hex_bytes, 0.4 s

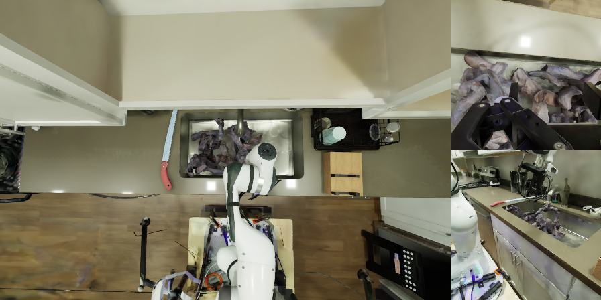R 33 996 -16, -21 95 -22, -97 -23 -9, 70. Camera 1150, -6 99 10, 100 6 0

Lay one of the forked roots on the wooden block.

6E059B8545B684A58D325
